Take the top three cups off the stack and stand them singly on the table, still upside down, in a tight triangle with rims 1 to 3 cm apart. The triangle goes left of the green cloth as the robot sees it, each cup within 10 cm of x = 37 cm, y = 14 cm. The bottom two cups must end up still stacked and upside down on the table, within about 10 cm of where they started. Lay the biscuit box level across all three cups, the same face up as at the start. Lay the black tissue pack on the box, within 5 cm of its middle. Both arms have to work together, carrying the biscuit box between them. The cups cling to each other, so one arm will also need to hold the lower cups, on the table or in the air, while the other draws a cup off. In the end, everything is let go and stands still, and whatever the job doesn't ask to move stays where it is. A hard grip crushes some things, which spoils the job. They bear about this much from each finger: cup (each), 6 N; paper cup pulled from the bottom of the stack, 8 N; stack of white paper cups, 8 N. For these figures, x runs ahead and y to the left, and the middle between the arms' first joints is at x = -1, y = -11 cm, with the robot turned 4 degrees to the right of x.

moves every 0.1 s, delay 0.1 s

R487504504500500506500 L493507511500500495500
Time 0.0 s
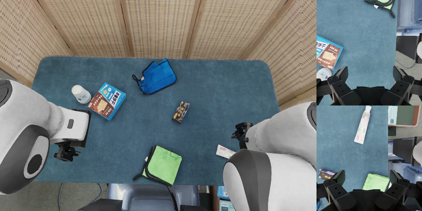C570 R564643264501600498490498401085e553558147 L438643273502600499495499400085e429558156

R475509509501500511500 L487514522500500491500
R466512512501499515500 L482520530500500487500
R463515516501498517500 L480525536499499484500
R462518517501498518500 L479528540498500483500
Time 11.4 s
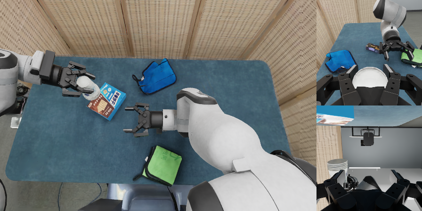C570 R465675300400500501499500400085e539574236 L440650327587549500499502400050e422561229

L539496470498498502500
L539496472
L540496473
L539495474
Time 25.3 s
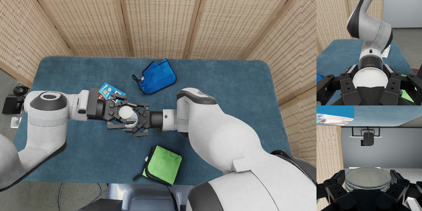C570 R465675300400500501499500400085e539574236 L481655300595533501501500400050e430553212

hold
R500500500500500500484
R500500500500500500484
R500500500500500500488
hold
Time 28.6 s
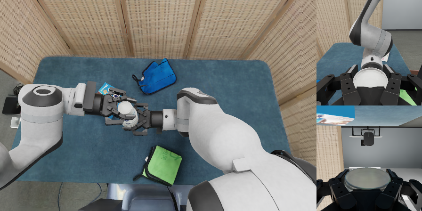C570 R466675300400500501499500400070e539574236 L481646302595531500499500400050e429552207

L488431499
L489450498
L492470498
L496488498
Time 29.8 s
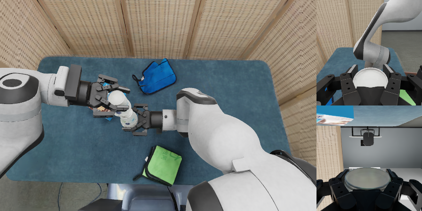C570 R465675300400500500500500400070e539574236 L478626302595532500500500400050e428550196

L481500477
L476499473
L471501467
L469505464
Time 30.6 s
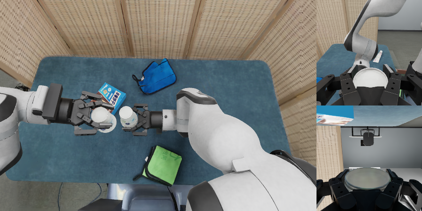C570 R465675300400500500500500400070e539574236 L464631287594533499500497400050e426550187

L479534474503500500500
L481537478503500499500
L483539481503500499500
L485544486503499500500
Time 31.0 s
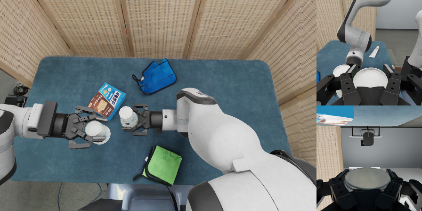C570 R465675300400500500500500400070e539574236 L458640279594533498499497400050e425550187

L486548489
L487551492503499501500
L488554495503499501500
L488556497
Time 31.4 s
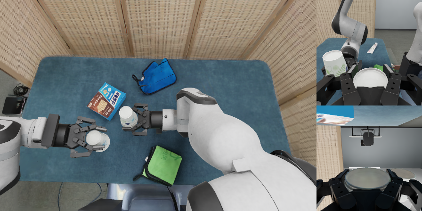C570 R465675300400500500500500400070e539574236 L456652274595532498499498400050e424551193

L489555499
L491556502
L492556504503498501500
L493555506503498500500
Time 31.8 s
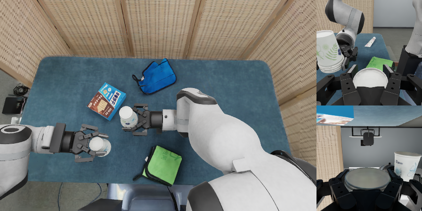C570 R465675300400500500500500400070e539574236 L454666271595532497498498400050e423552205

L494556508503498500500
L494557510503498500500
L495555512503498501500
L496544513
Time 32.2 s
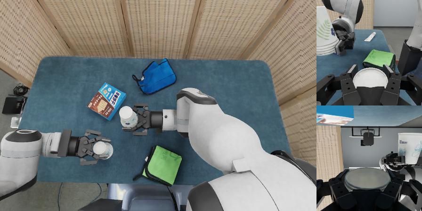C570 R465675300400500500499500400070e539574236 L453680270595532498499498400050e422556218

L498539513
L498534513
L498531512503499501500
L498529512503499501500
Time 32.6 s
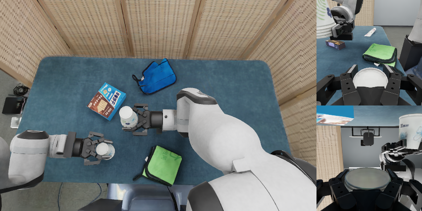C570 R465675300400500501499500400070e539574236 L453690270595532498499497400050e421561229

L498526511503499501500
L499523511503498501500
L499521511503498501500
L499520511503498501500
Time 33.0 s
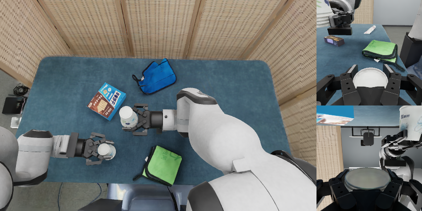C570 R465675300400500501499500400070e539574236 L453695270595532497498497400050e421564234

L498519511503498501500
L498518511504498501500
L498515510504498501500
L498513510504498501500
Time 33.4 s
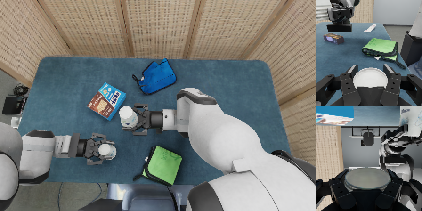C570 R465675300400500501499500400070e539574236 L453698270595532497498497400050e421566237

L498511510503498501500
L498509511503498501500
L499508511503498501500
L499508510503498501500
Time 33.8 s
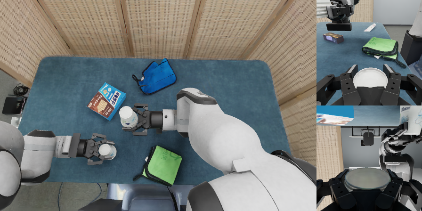C570 R465675300400500501499500400070e539574236 L453699271595532497498497400050e421567238

L499507508503498500500
L499506505
L499504502
hold
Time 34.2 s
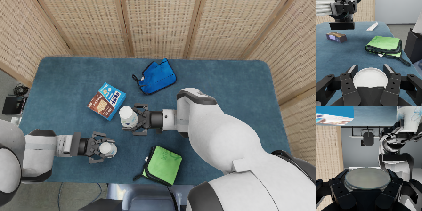C570 R465675300400500501499500400070e539574236 L453700273595532500500500400050e420568239

hold
hold
L501498500
L500498500
L500498500
L500498500
L500498500
L500498500
L500498500
L500498500
L500498500
L500498500
L500498500
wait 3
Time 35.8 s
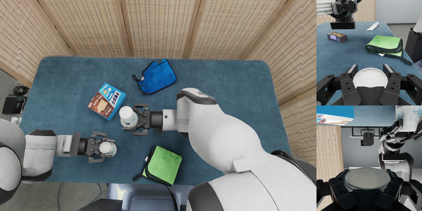C570 R465675300400500501499500400070e539574236 L452701273595532500500501400050e419568240

hold
L501500498499500500517
L501500498499500500517
L501500498499500500514
L501500498
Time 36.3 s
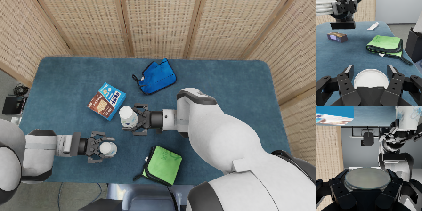C570 R465675300400500501499500400070e539574236 L452701273595532500500501400065e419568240

hold
hold
hold
hold
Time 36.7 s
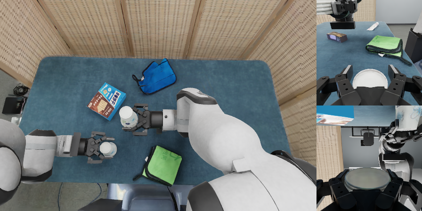C570 R465675300400500501499500400070e539574236 L453701273595532500500500400067e419568239

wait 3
L498488500500500501500
L497477500
L496457503500500503500
L495440505500501504500
L499427513501501505518
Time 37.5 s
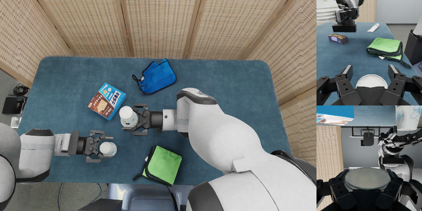C570 R465675300400500501499500400070e539574236 L452695274594533500500499400067e420564234

L503421518501501506518
L510422525501500506514
L514426528501500506500
L516431531500501506500
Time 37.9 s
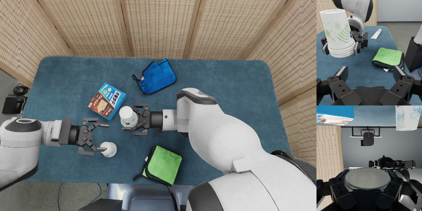C570 R465675300400500501499500400070e539574236 L453673282593537500500500400085e423554215

L516436534500501507500
L518441539500501508500
L521445542500501508500
L529471535499501508500
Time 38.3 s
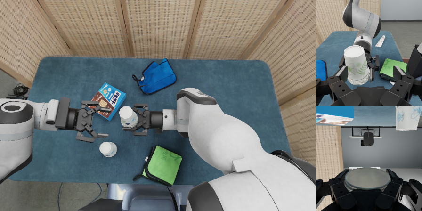C570 R465675300400500501499500400070e539574236 L459652291591541501501500400085e426551201

L535495528499501507500
L537514521499501506500
L528518515499500503500
L522522513
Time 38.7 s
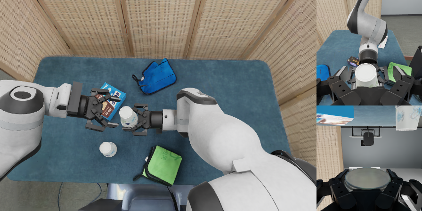C570 R465675300400500501499500400070e539574236 L470647297588547499499500400085e428551199

L516523511500499502500
L514524510
L514522508
L513520507
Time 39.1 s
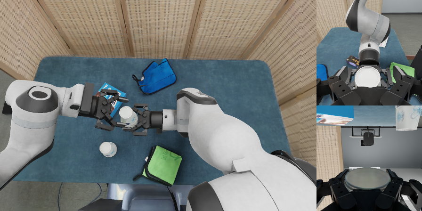C570 R465675300400500501499500400070e539574236 L475651299587549499500499400085e429551202

L511518507
L509516507
L508516506502500501500
L507515506
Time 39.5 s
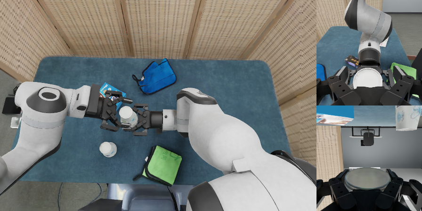C570 R465675300400500501499500400070e539574236 L478654299587549499500498400085e430551204

L508515506
L506513506
L504512506
L502510506
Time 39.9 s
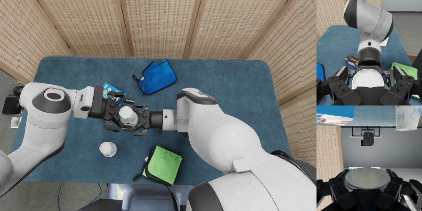C570 R465675300400500501499500400070e539574236 L480656299587550499500498400085e430551205

L502509506
L502508506
L502508506
L501508505
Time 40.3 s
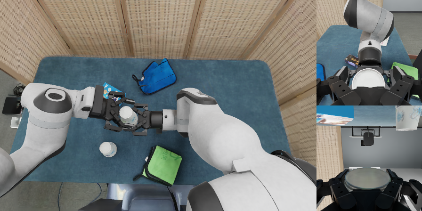C570 R465675300400500501499500400070e539574236 L480657299587550500500499400085e430551205

L501506504
L500502503
L499499503
L499497503
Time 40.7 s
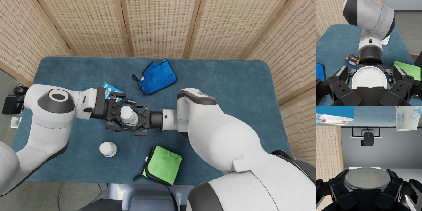C570 R465675300400500501499500400070e539574236 L481659300587550500500500400085e431552207

L499498502
L499498501
hold
hold
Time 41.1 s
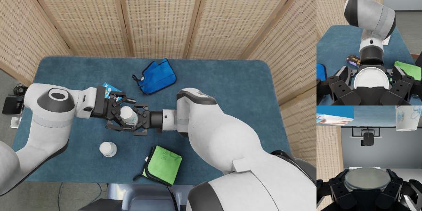C570 R465675300400500501499500400070e539574236 L481658300587550500500501400085e431552207

hold
L499500499499500500463
L500500499499500500463
L500500499499500500467
L500500499499500500477
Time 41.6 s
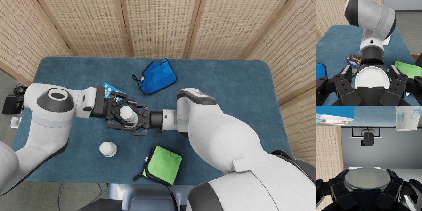C570 R465675300400500501499500400070e539574236 L480658300587550500500501400066e431552207

L500500499499500500487
hold
hold
hold
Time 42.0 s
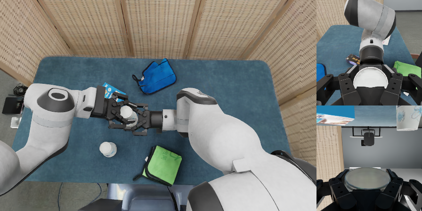C570 R465675300400500501499500400070e539574236 L481658300587550500500500400048e431552207

hold
hold
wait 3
R500500499500499500515
R500500499500499500515
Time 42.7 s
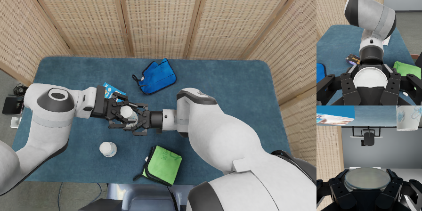C570 R465675300400500501499500400071e539574236 L481658300587550500500500400048e431552207

R500500499500499500512
hold
hold
hold
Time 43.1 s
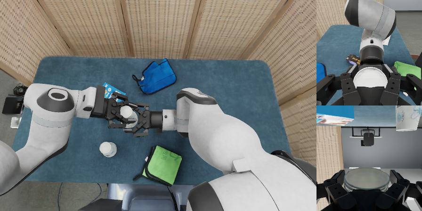C570 R465675300400500501499500400085e539574236 L480658300587550500500500400048e431552207

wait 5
L502497499
L503495498
L503495498
L503495498
L503495497
L503495497
L503496497
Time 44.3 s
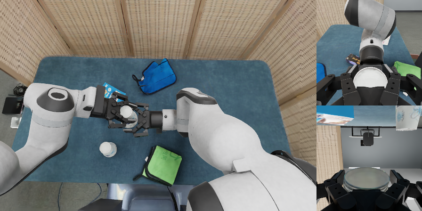C570 R465675300400500500500500400085e539574236 L481658300587550500500499400048e431552207

L502497497
L501499497
L501501497
L501502497
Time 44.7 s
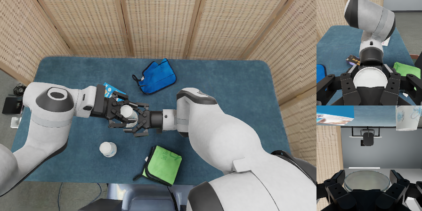C570 R465675300400500500500500400085e539574236 L481657300587550500500500400048e431552206

L500502498
L500502498
hold
hold
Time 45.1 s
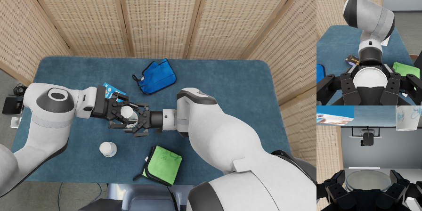C570 R465675300400500500500500400085e539574236 L481657300587550500500499400048e431552206

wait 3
L498499501
L497499501
L497499501
L497500500
L497500500
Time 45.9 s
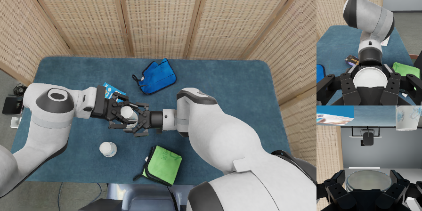C570 R465675300400500500500500400085e539574236 L481657299587550500500499400048e431552206

L497500500
L497500500
hold
hold
hold
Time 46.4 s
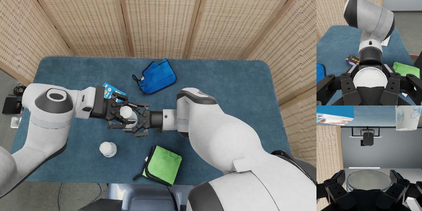C570 R465675300400500500500500400085e539574236 L481657300587550500500499400048e431551205

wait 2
L501500500
L501499500
R500501500500500500485
R500500500500500500485
R500500500500500500488
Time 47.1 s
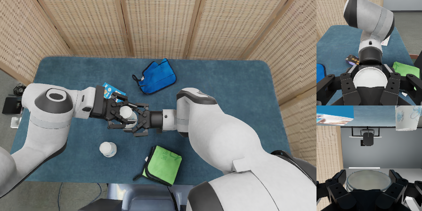C570 R465675300400500500500500400076e539574236 L480657299587550500500500400048e431551205

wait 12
L501500504
L501500508
L500500509
L500500509
L500501508
L500501508
L500500508
L500498508
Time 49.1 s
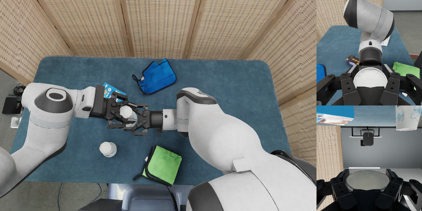C570 R465675300400500500500500400070e539574236 L481656300587550500500500400048e431551205

L500496507
L499494506
R499501498 L499489504
R499501498 L499484503
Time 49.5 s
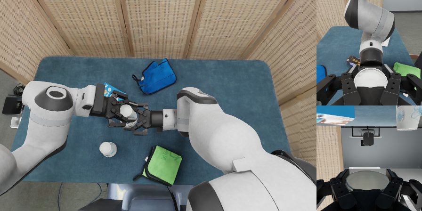C570 R466675300400500500500500400070e539574236 L481656301587549500500500400048e431552206

R499501498 L499475503
R499501498 L498467501
L498455500
L497445498
